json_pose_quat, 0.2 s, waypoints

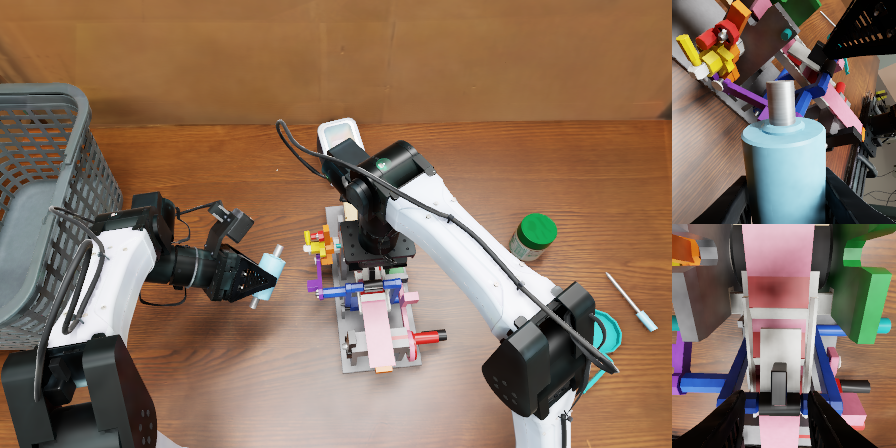R 324 -19 178, -1 2 -100, 8 -100 -2, 37. L 302 154 180, 6 -83 -55, -59 -48 65, 38. Camera 20 36 866, 48 0 -88, -2 -100 -1
{"right": {"position": [0.324, -0.019, 0.178], "rotation": [0.010, -0.999, -0.038, 0.004], "gripper": 0.037}, "left": {"position": [0.302, 0.154, 0.180], "rotation": [0.441, 0.841, -0.260, 0.174], "gripper": 0.038}}

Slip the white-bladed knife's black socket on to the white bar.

{"right": {"position": [0.325, -0.019, 0.198], "rotation": [0.032, -0.998, -0.038, -0.030], "gripper": 0.038}, "left": {"rotation": [0.442, 0.841, -0.260, 0.174], "gripper": 0.028}}
